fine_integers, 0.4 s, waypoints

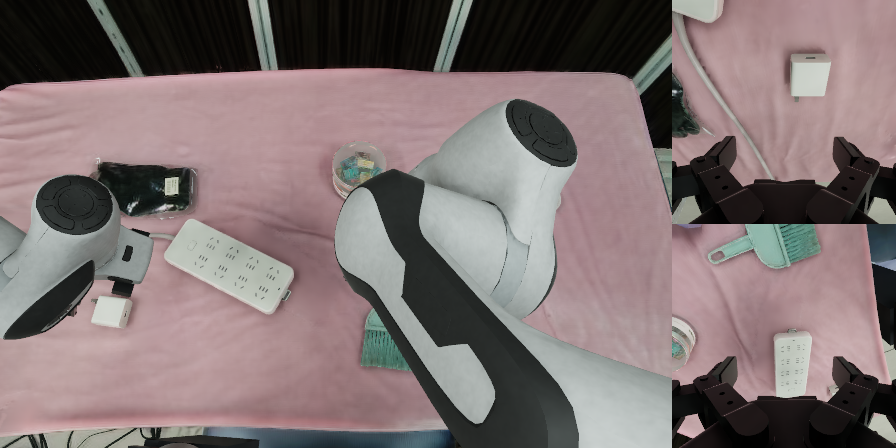R 340 -25 248, -1 38 -93, -91 38 16, 85. L 311 422 140, 1 44 -90, -100 6 1, 85. Camera 119 -6 871, 38 4 -92, 7 -100 -1
34039,-2525,24817,-15661,24376,4846,8475,31106,42173,13961,-19059,20259,4570,8468

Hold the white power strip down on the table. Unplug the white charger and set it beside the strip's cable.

34004,-2509,24866,-15662,24359,4837,8497,30640,41646,14418,-19177,20358,4209,8456
